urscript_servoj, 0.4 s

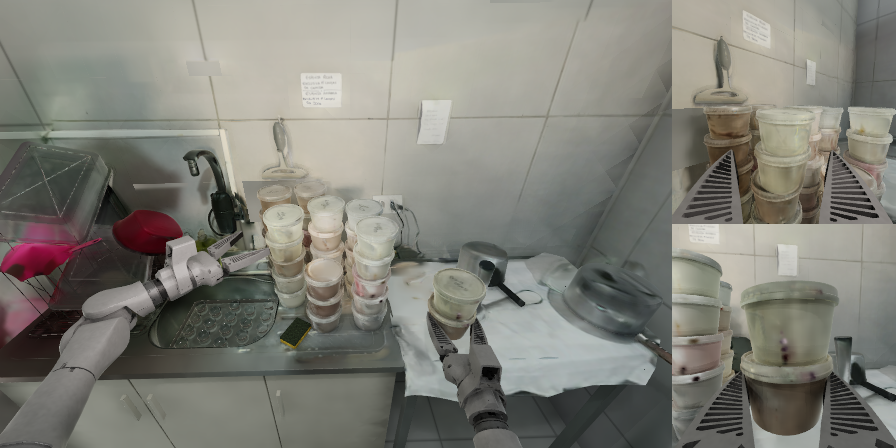R joints -99 -13 -9 -92 8 28 -15, 383 -268 177, 100 -8 -2, -8 -100 0, 103. L joints 62 29 -9 -69 -27 -6 -60, 530 268 322, 75 -67 0, -67 -75 0, 119. Base. Camera -108 27 749, 87 1 -50, 0 -100 -1
servoj([-1.7329, -0.2322, -0.1526, -1.5978, 0.1450, 0.4965, -0.2594]) # right
rq_move(35) # right
servoj([1.0750, 0.5082, -0.1584, -1.2015, -0.4690, -0.1066, -1.0387]) # left
rq_move(2) # left
set_base([0.000, 0.000, 0.0000])

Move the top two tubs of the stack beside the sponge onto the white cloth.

servoj([-1.6599, -0.2253, -0.1109, -1.4495, 0.1910, 0.5481, -0.2498]) # right
rq_move(75) # right
